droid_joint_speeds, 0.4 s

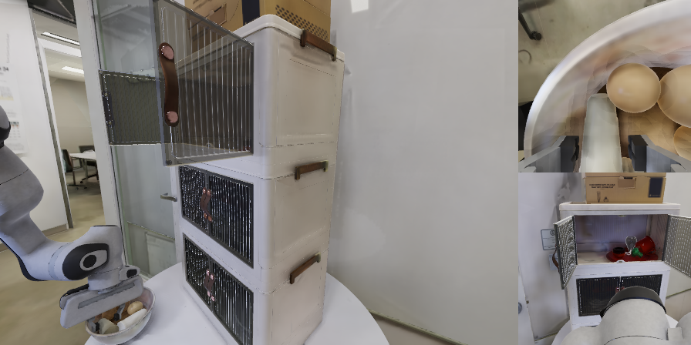R joints 68 59 -24 -114 43 145 -23, 371 300 57, -22 -19 -96, 96 -21 -17, 42. Camera 82 -322 629, 90 40 -20, 41 -91 1

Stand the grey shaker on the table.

[0.07, 0.06, -0.01, -0.03, 0.04, 0.22, 0.06, 0.44]
